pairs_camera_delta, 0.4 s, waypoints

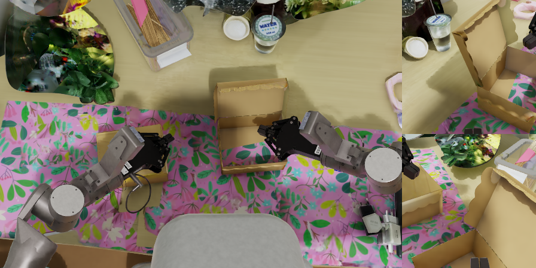R 126 -7 1159, -83 -28 49, 43 -87 24, 1. L -65 11 1145, 71 -44 55, 63 75 -21, 1. Camera 1221, 0 -34 -94

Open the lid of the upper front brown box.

R: position x=-60 y=+13 z=+6 rotation rx=+21.6 ry=+5.5 rz=-11.1 grip=+1 | L: position x=-60 y=+13 z=+6 rotation rx=+18.6 ry=-11.8 rz=+12.2 grip=+1
